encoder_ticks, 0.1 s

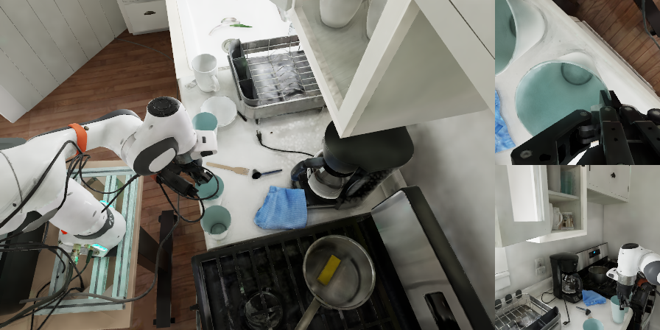R joints 51 -40 -36 -160 -37 125 -7, 348 76 118, 11 -9 -99, -76 63 -14, 3. Camera 457 -324 1017, 4 45 -89, 100 -7 1
2629,1596,1635,224,1624,3471,1973,3

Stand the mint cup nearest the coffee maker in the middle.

2628,1596,1636,224,1624,3472,1974,32
